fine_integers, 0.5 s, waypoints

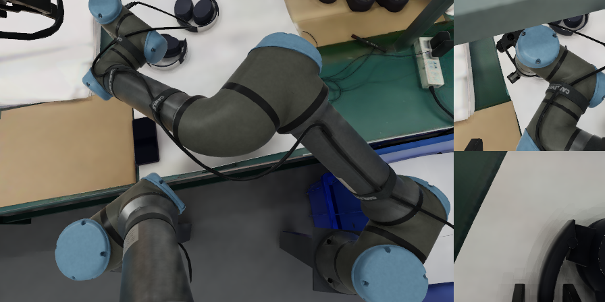R 622 367 38, 26 8 -96, 61 -78 10, 31. L 381 353 483, 49 -2 -87, -1 -100 2, 88. Camera 78 -5 799, 27 6 -96, 8 -100 -4
62204,36678,3809,29256,10285,4288,3134,38125,35332,48335,30224,-90,7859,8759

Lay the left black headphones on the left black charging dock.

62467,36754,3143,29253,10283,4287,26,38125,35333,48336,30224,-90,7859,8760
